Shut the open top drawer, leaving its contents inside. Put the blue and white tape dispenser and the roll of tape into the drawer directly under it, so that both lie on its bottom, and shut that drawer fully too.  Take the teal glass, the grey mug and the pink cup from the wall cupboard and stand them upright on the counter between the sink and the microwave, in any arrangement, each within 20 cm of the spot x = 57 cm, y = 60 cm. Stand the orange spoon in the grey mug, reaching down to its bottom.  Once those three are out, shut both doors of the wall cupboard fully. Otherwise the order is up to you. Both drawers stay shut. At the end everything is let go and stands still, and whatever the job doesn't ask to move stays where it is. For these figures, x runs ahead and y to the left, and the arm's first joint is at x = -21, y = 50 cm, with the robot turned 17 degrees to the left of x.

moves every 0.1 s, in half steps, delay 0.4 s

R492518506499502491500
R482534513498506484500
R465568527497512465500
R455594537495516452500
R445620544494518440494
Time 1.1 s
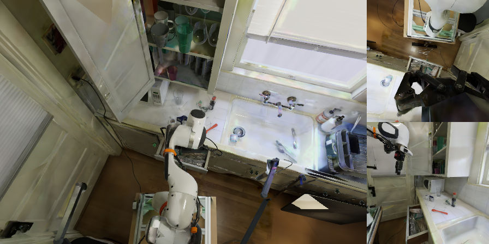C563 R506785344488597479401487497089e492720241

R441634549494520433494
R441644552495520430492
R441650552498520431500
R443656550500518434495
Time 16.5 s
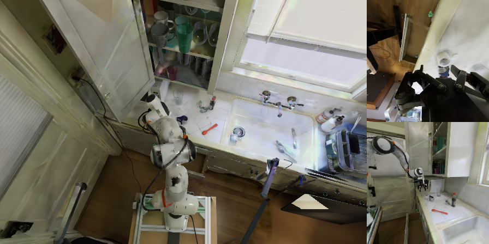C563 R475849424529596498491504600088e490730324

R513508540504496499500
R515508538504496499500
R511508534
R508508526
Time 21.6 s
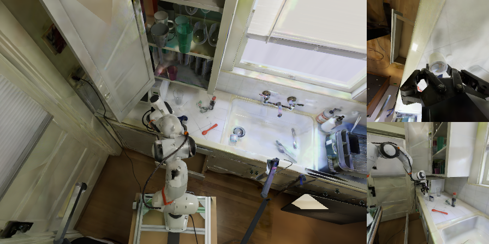C563 R478859433528596503490500600057e490736332

R498502504
R498502504
R498502504
R498502504
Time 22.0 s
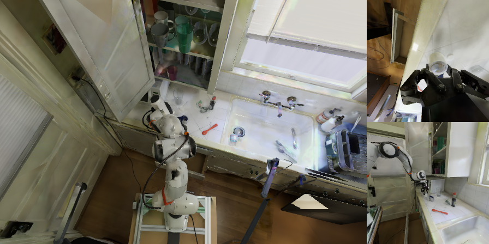C563 R479859433528596502490500599057e490736331

R498502504
R498502504
R495494486500498500490
R494486470500494503490
R490470434500490503490
R489452405500486503490
R486436373501482504490
R484424349499478506490
R488434330500476507490
R491448320500474507490
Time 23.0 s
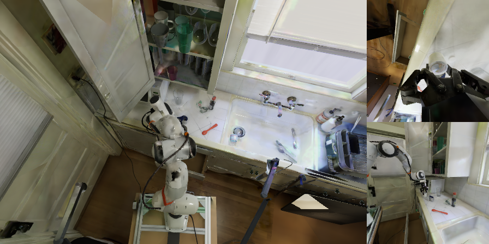C563 R477858429526596502487502599057e490733328

R497502333503472508490
R502550347503472508490
R508602389503476508490
R509638425503482508490
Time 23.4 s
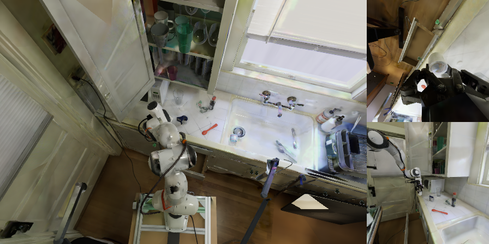C563 R473850409522598501476504597057e489723313

R509656464502484506490
R507670490502488506490
R502682503500492507490
R497688510500492510490
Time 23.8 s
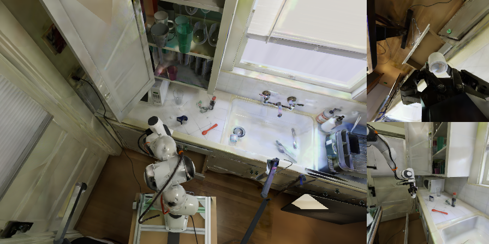C563 R472857388518598503463503593057e487717300

R492692513499492508490
R493692517500492507490
R493694517501492504490
R494694519501492504490
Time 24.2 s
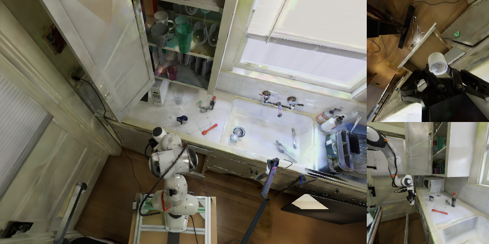C563 R474879383515599505456502590057e490724314

R494696519502494503490
R495696521501494502490
R497696520
R495696521
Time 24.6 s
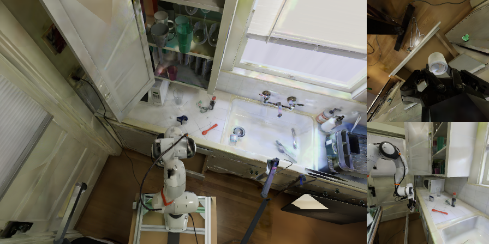C563 R475904382511599504453501588057e488740335

R497680520
R498664518
R498630518
R498602518
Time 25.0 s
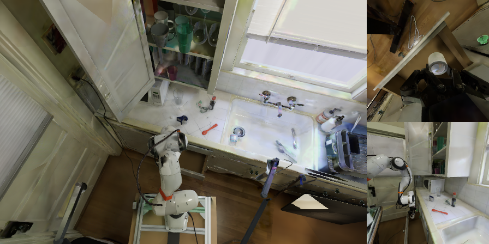C563 R475930383510599503452502587057e479762349

R497574517
R498554514
R498536511
R499522508
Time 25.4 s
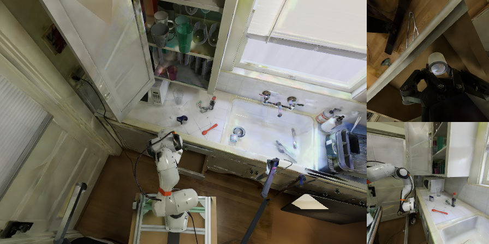C563 R475951383510599503450503587057e473783354

R499516506506500501521
R500516503503500500521
R500514500503500500521
R497514500503500500513
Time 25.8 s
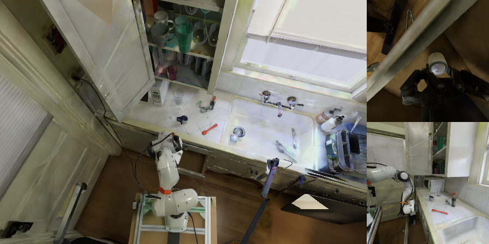C563 R475958385510599503450502587057e473791355

R499514498
R499512498
R499512498
R499512498
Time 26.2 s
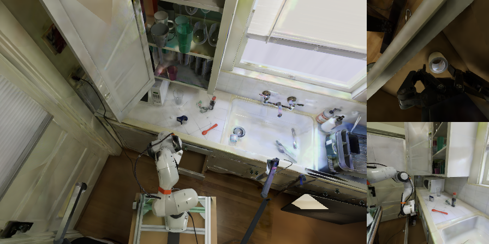C563 R475958385509599504450501587078e472792354

R499508498
R500504500
hold
hold
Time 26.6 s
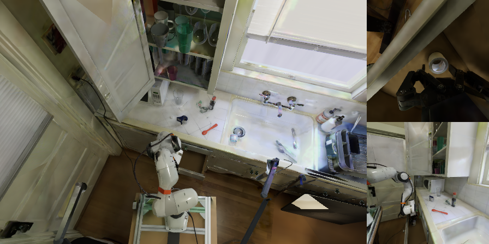C563 R475959385509599505450500587078e471793354

hold
hold
hold
hold
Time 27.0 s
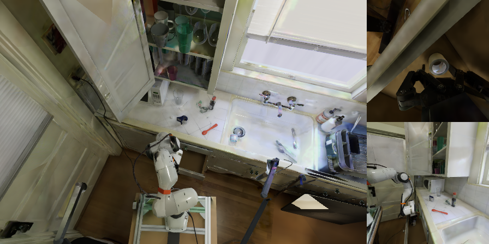C563 R474960385509599506450500587078e470794354

R499478498
R499458498
R500420493
R500384486
R499344474
R497318465
R499302457493496497500
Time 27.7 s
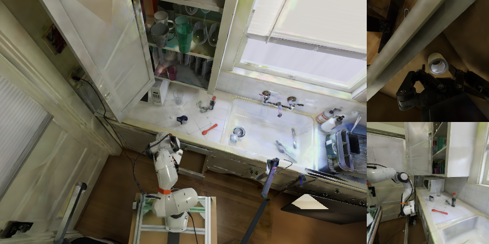C563 R474959386509599506450499587078e470792354

R505296452489494495500
R510294449485492496500
R517292451482490498500
R525292453480490499505
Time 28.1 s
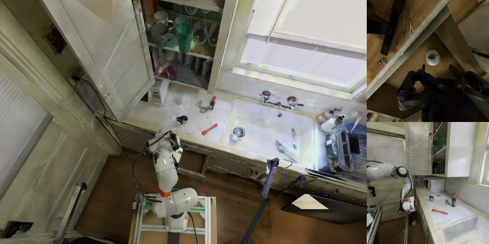C563 R473942387507599508452497588078e471777352

R529296450478488501505
R527300449479486498506
R526306450479486498500
R531314468481488494500
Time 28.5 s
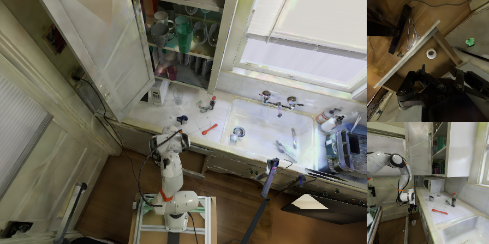C563 R471916385506600504451500587079e485751343

R536320485484492492500
R545338519491498487500
R550354546495502486500
R553382578498508484500
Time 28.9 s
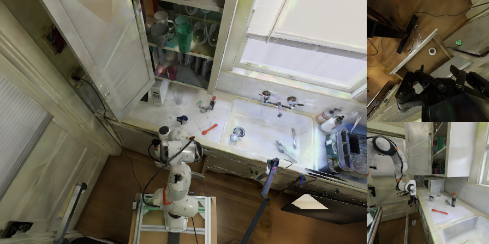C563 R473888385503600496449505586085e497731325

R553404602501512484500
R554434621506518484500
R559456635509520481500
R556480642509522479500
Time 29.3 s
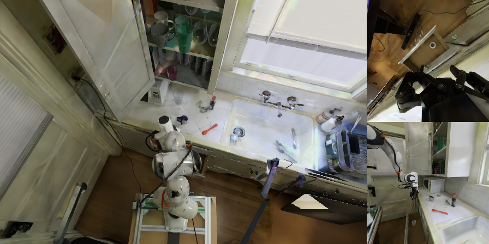C563 R479864392509599496451508587085e494721310

R552494647509524479500
R545500640508522480500
R540500629508520480500
R532500600506516484500
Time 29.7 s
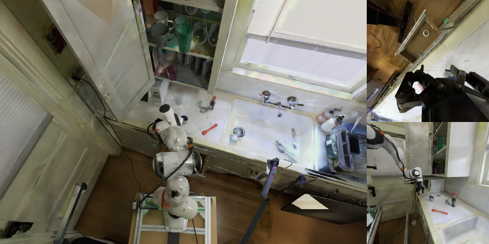C563 R488851411517598503460504592085e495722311

R525500578502514486500
R515500546497508490500
R508498521497504492500
R505498507495502493500
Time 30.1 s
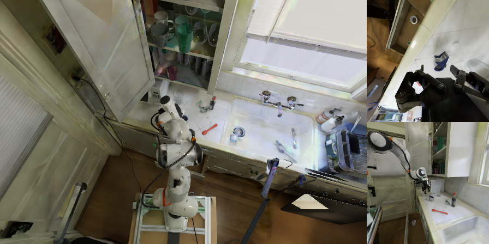C563 R495849432526596509470499596085e497729323

R505496497494502495500
R505496494494500495500
R504496492494500495500
R501498494494500495500
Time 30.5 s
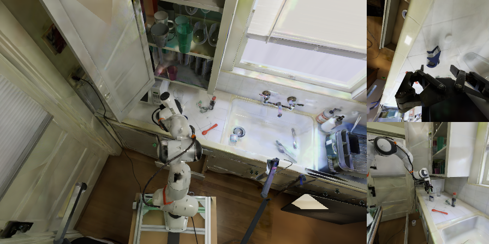C563 R497850440529595511475497597085e497733328

hold
hold
hold
hold
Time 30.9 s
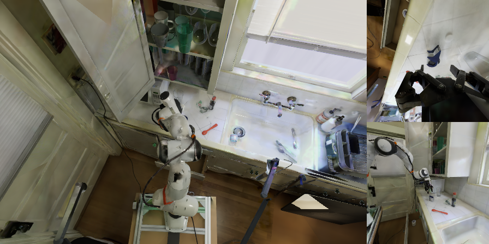C563 R497849440530595509475498597085e497734329

hold
hold
hold
hold
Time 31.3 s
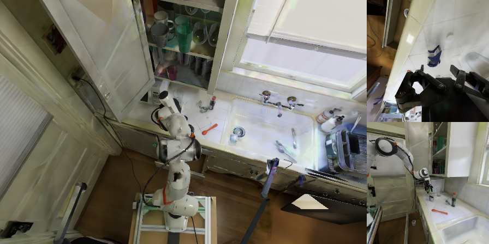C563 R497850440532595508475500597085e496734329

R506516501500498500500
R513532501500496500500
R521558505
R526578509501494502500
R524586513503494505500
R520586515505496504500
R513566515505496504500
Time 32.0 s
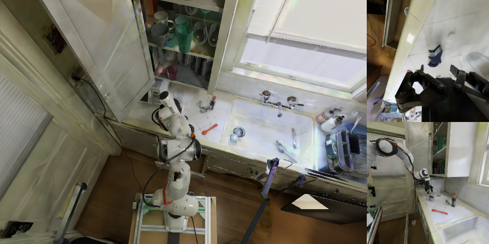C563 R499851439533594507475502597085e496735330

R507548517505498504500
R500526517505500504460
R496512515507500503460
R495506513507500503460
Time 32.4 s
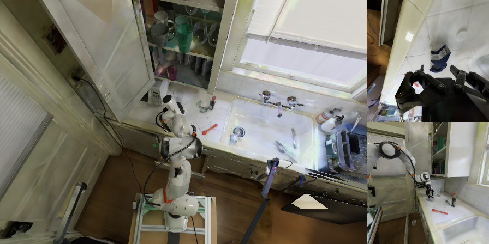C563 R504863439533594506473503596085e498739334

R494502512507500503460
R494504509507500503460
R494504509507500503460
R494504509505500504460
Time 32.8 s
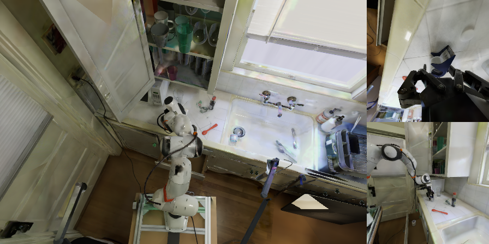C563 R505868440533594506473503596067e499742337

R495504506505500504490
R491492501
R489480495
R485462489501500502460
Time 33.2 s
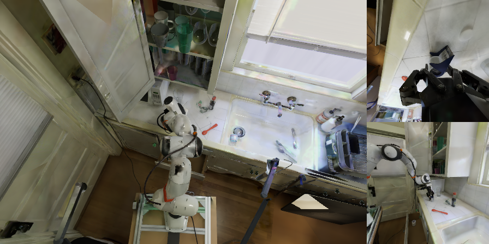C563 R505868441533594507473502596062e499742337

R480444482498500501460
R479438481498500501460
R480438475
R485454469
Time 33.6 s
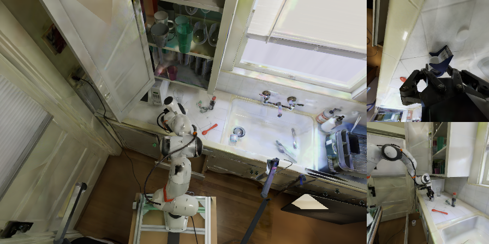C563 R504868442532594509473500596060e499742337

R492470464493502500490
R495480465491502501490
R496486466491502501490
R497486468491502501490
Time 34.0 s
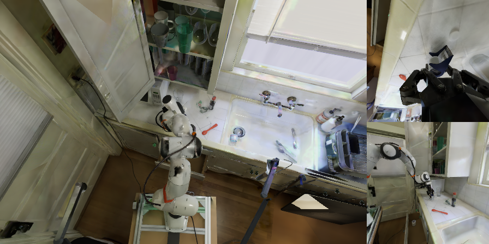C563 R502862444532594512472497596060e498740335

R497484468491502501490
R496484473494500502490
R497486482
R500492490
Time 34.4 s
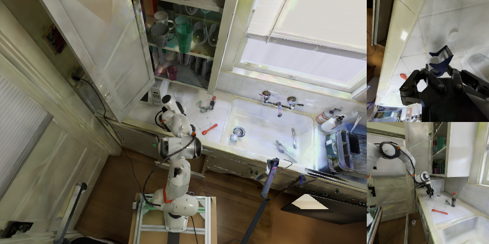C563 R501861443532594512472497596060e497739334

R504498495
R504502499
R502504503
R501504504
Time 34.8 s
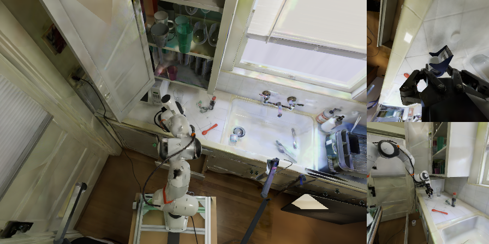C563 R500858440532594509473500596060e497737332

R496504505
R496504505
R496504505
R499504506
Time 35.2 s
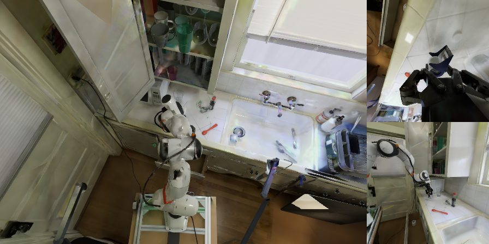C563 R501858439531595509472500596060e497736331

R499504506
R499504506
R502504486
R503504466
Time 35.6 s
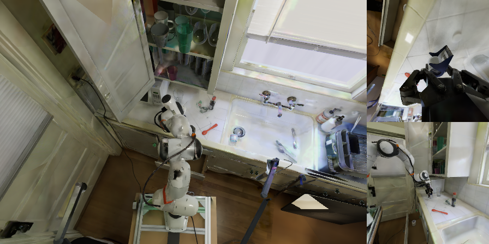C563 R501858439531595509472500596060e497736331

R508504428498500501490
R512500399
R516494364
R518488338501502502490
R521484321
R522484313
R523484310503504500490
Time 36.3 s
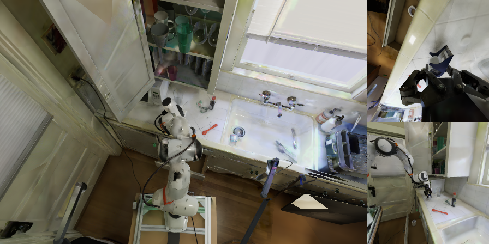C563 R501861431531595506471503596060e497733328

R521484309
R521484311503502500490
R519486315
R522498320504502502490
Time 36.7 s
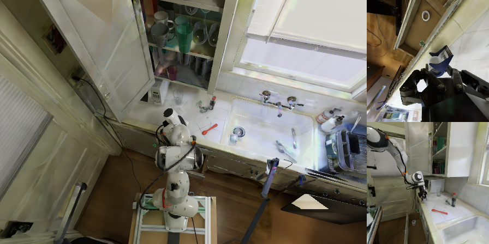C563 R504862408530595504471505595060e496724315

R527510324505500504490
R540542349505500507490
R550572374504498509490
R557606425505498511490
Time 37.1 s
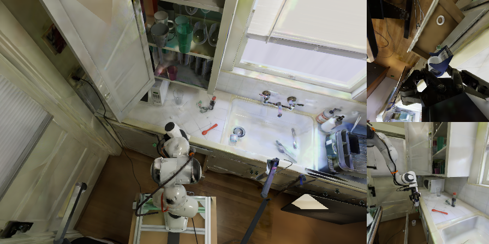C563 R507863378530595502472507596060e493717298

R555634466503500515490
R549658510501502519490e632588686
R547676538501504522490
R548688557499504523490
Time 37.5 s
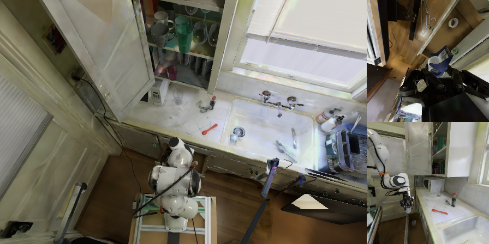C563 R513869359528596502471506595060e494715291

R548692564498502521490
R543696560499502520490
R538694557501500519490
R527694545502500516490
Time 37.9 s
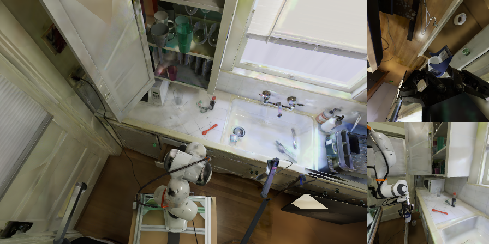C563 R522886357523597504470503595060e508723309

R519694538500500514490
R506694530502502513490
R498692526504502509490e596690525
R495676521505500507490e587676505
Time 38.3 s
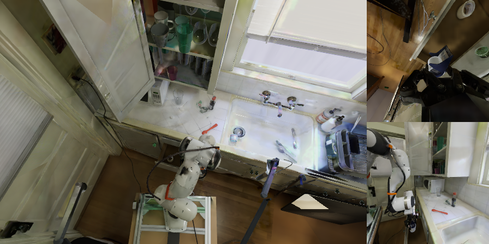C563 R530911364517598503470503595060e523744329

R497658517503502505490
R500624514505502504490
R502598513e540602487
R502568513e530574484
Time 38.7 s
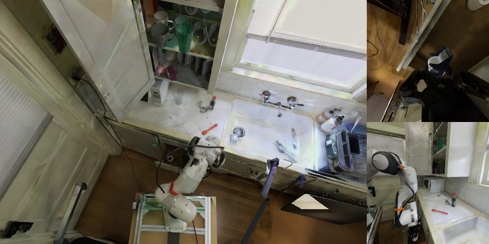C563 R532937367514599502469503595060e534768338

R503550510
R505532507
R505520504
R504514502502496499518
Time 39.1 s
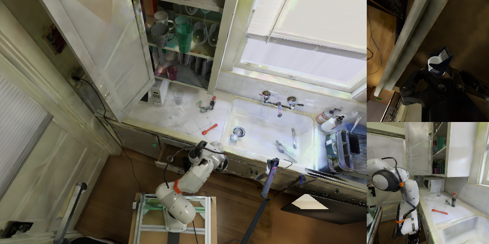C563 R532954368512599502471501596060e542786337

R503512500502496499518
R502512499502496499518
R500510497500496500517e512512489
R500508497500498500509e512510489
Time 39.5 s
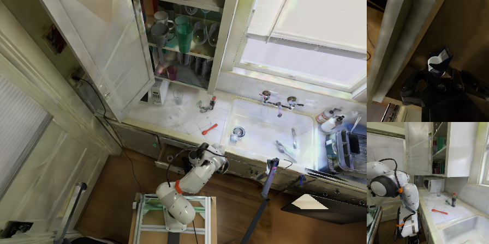C563 R532958369511599503472500596060e544791336

R500508497
R501506494
R501506494
R500504497
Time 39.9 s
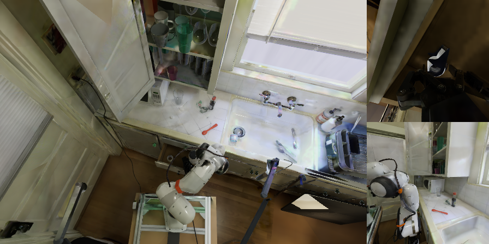C563 R532959370511599503471500596078e545792336

hold
hold
hold
hold
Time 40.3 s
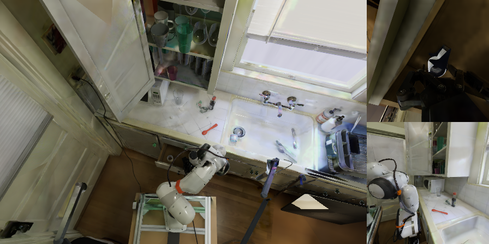C563 R532960369511599503471500596078e546793335

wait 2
R500478500
R500458500
R498418494
R498380487
R485344472498494497500e489342474
R473320458495490496500e474316467
R437336439490472490500
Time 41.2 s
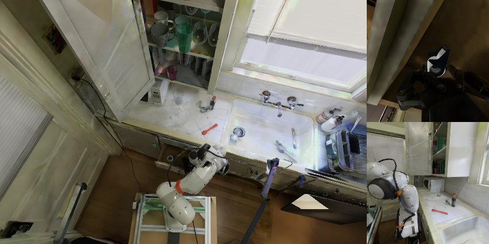C563 R532959370511599504470500595078e546791334

R409364423485458482500
R385402417482446474494
R373430421482440471494
R374444430484436470493
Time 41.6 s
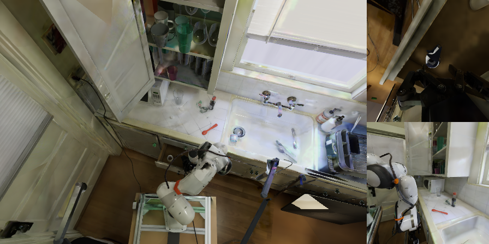C563 R529942370511599506465498594078e545777333

R381452435485434472500
R387454438485434472495
R393454439485436472500
R397462441485438469500
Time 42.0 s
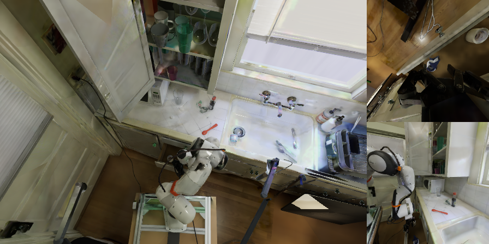C563 R509930359520598502439511578071e532762337

R399468444487438468500
R422512462497444461500
R445556478505450455500
R476596497510466456500
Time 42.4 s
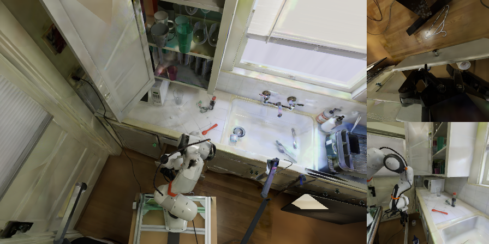C563 R491927352529596504419522555066e517759343

R495622511514480461500
R515610524512492472500
R527588535509498481500
R533554557507500490500
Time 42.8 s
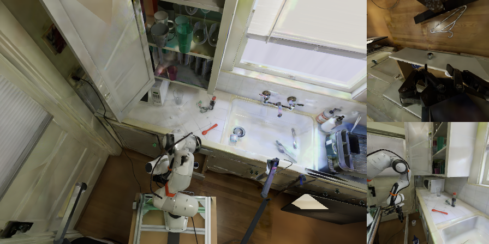C563 R478927349544588517412539528066e498763349

R538526574507500493500
R542510600507498490500
R547502626509494489500
R553500648511492487500
